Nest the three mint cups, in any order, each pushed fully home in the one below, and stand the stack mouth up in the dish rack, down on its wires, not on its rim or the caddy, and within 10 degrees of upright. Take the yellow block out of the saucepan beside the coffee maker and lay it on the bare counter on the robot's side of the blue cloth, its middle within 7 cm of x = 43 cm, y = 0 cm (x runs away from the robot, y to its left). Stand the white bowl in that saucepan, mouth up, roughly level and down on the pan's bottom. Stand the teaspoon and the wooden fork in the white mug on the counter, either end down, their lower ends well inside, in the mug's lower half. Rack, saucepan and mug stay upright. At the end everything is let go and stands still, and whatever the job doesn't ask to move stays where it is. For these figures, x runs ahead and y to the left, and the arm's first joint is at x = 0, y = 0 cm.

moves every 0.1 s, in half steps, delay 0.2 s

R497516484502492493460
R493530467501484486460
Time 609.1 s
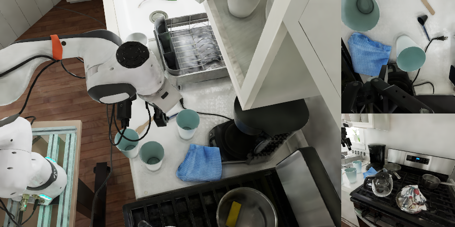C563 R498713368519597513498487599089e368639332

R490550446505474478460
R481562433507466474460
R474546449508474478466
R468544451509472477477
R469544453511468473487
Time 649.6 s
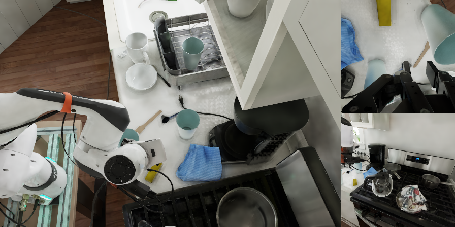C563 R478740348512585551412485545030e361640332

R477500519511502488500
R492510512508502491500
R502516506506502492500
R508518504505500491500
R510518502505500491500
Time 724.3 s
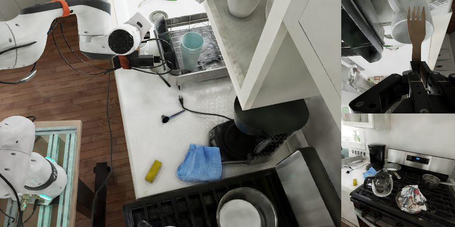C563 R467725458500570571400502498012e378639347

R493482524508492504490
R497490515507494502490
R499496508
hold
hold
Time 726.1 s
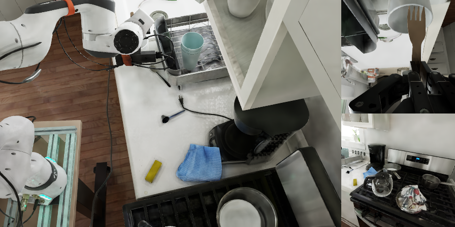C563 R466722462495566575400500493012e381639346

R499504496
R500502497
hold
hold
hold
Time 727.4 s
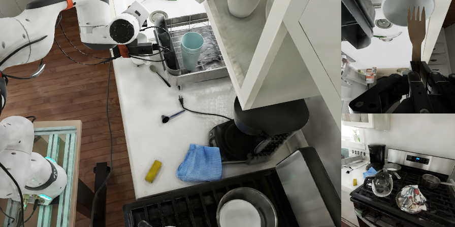C563 R463724473496567574400501493012e388640348

R515556540
R513570528
R512578521
R511586514
R509584511
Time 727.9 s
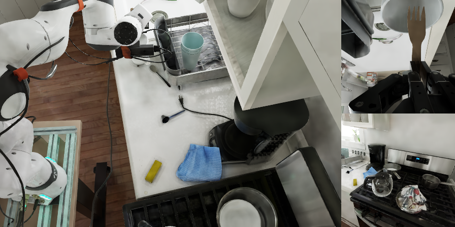C563 R465733476495567574400499494012e398642349

R507572512
R506560513
R504548515
R504540515
R503532513
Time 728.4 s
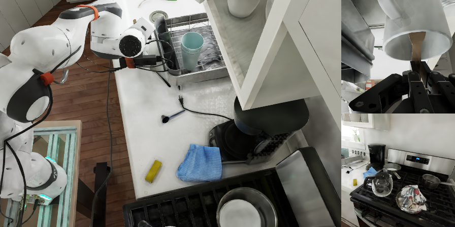C563 R466747474495568574400499493012e407645350

R501526514
R501522514
R501522514
R501522514
R501524514
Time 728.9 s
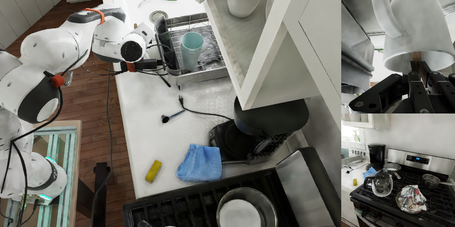C563 R466751474495567574400499493012e411647350

R503518516502500499522
R503514516502500499522
R503508516502500499521
R503504516502500499511
R503502516
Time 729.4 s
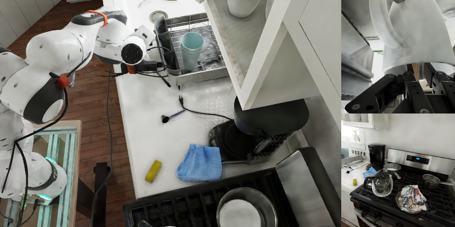C563 R466754474494567574400499493033e413648351

R503502516
R503502516
R504502515
R505500509
R505500506
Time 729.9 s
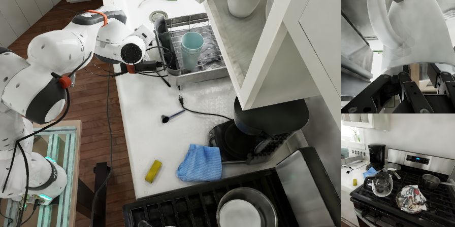C563 R465754475495567574400499494034e414648351

hold
hold
hold
hold
hold
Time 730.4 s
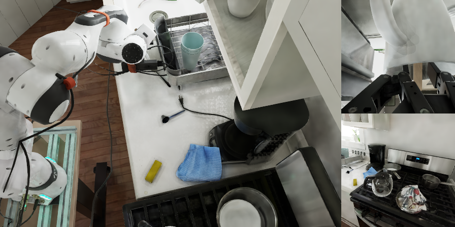C563 R466754476495567574400499493034e416649351

hold
hold
hold
hold
hold
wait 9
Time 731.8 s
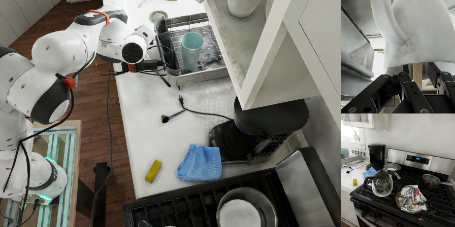C563 R466754476495567574400499493034e415649351

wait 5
R500478484
R502460470
R503442456496504501540
R502430446493508504540
R500438443484516506540
R500452443475524507540
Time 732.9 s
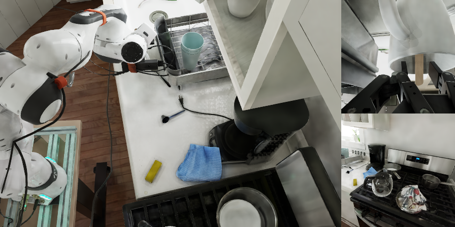C563 R468748472497568574400499496047e409646350

R500466446469530510532
R501474448465534511522
R505478449466536512512
R508478450466538512500
R509480451467538514500
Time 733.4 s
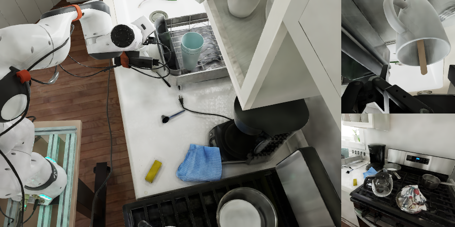C563 R470741463507580559401497516089e395641348

R512480451467538514500
R516484450469540513500
R523486453472540513500
R524496454475544510500
R526504456479544509500
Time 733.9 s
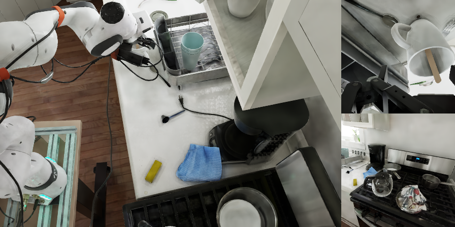C563 R472738454515592537409497542089e388640348

R525518458485546507500
R525528458490546503500
R525542458496548501500
R523556458499548498500
R524570460503548495500
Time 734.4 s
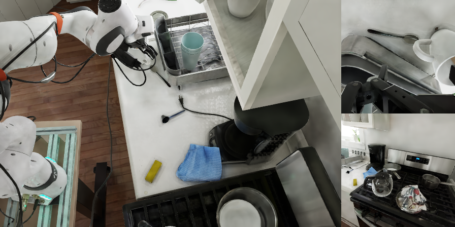C563 R478741444523595521428503569089e388640348

R525578464509546492500
R524584470512544490500
R524588473517544489500
R515564490516530494500
R515566493517528496500
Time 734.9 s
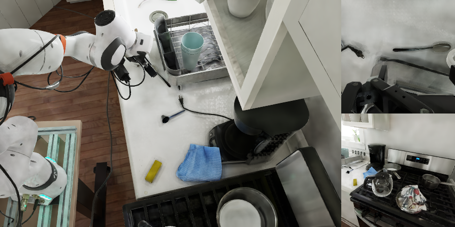C563 R483754432537592511455508589089e392641347

R522566489518530493500
R522552495515524493500
R521560503516516492500
R523556515516510492500
R525554521515508490500
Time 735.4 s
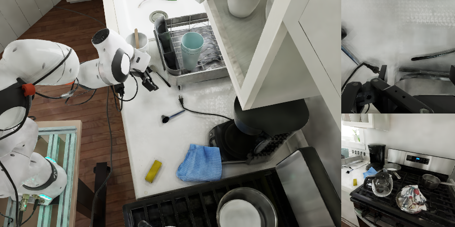C563 R487765426547588508473506596089e401642345

R523546525513504494500
R525536534512498493500
R525530537509494492500
R525526537509492492500
R522524536508492494500
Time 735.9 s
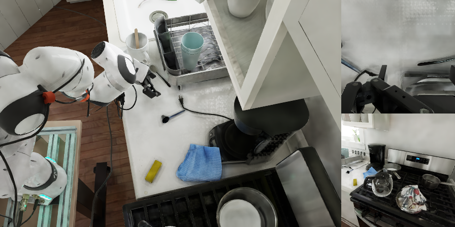C563 R490772426555582512476502597089e409645345

R522524533506492495500
R521524532505492496500
R521524529503492495500e540522514
R520522528503494495500e537522514
R516518526
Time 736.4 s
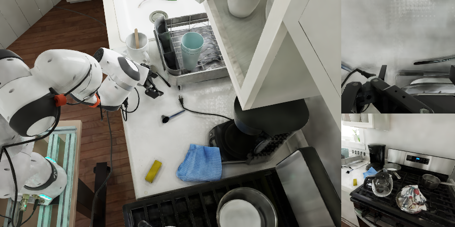C563 R492775428559579517471501596089e414647345

R512514524
R511512520
R510512518
R509512514
R505512509
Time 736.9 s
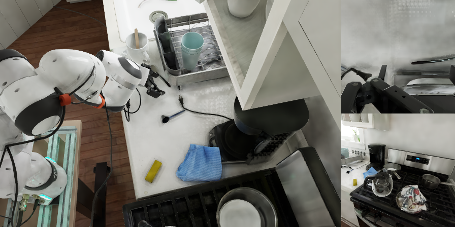C563 R494776430561577519470500595089e416648346

R504508505
hold
hold
R499496498
R497496497
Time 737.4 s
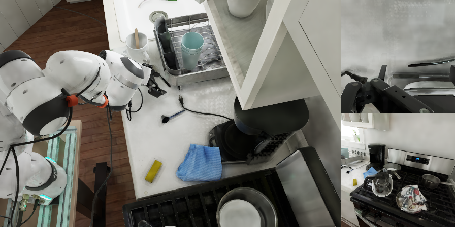C563 R495778432560578519470499595089e419650346

R497496497
R499496496
R499496496
R499496496
R499496496
R499496496
R499496496
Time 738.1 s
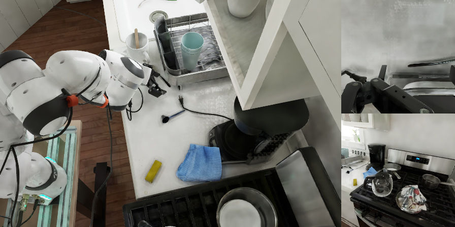C563 R495777432560578519469500595089e419650347

R499496496
R497498497
R496500495
R496500495
R496502495
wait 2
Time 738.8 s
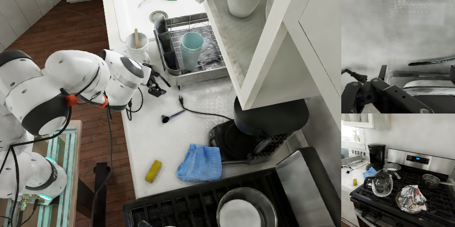C563 R494777432560577519469500595089e418650346

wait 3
R507502505
R512504511
R518506516
R523510522
R522510523
R522516526
R520520528
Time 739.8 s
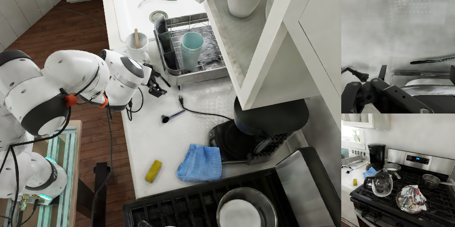C563 R496776432561577519470501595089e419650346

R520522528
R518524529
R517526530
R514524527
R512522524
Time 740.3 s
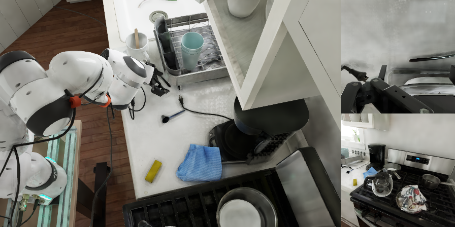C563 R498777433561577519470500595089e421651347

R509520521
R510516518
R508514516
R505510512
R502506506
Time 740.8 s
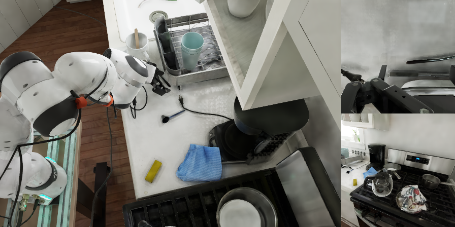C563 R499779435561577519470500595089e423653347

hold
hold
R500496497
R499496498
R499496498
